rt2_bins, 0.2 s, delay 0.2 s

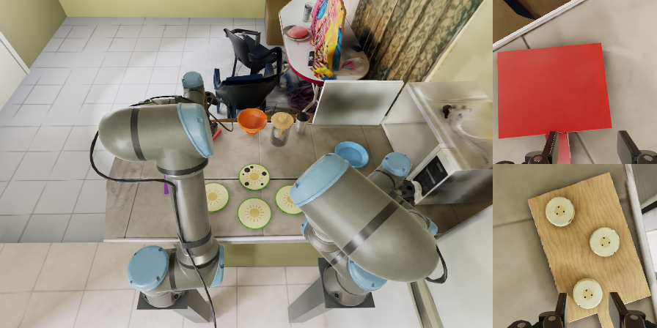R 250 -455 54, -3 -17 -98, -99 17 0, 41. L 619 212 72, 6 -6 -100, -47 -88 3, 56. Camera -191 47 997, 57 -2 -82, -1 -100 1

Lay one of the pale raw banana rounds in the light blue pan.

0 128 128 128 128 128 128 134 128 126 128 127 127 128 91
